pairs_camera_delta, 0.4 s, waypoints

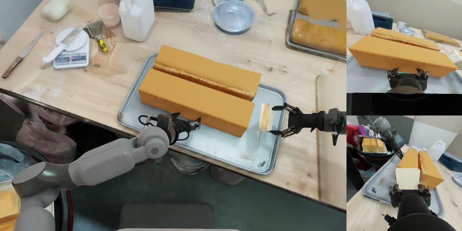R 360 18 944, -76 0 65, 17 -97 19, 83. L 65 2 979, 43 -31 85, 90 22 -38, 89. Camera 935, 0 -43 -90

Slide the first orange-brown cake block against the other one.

R: position x=-7 y=-1 z=+0 rotation rx=-6.4 ry=-5.0 rz=+9.3 grip=-2 | L: position x=+4 y=-11 z=+4 rotation rx=+0.2 ry=-0.2 rz=-0.1
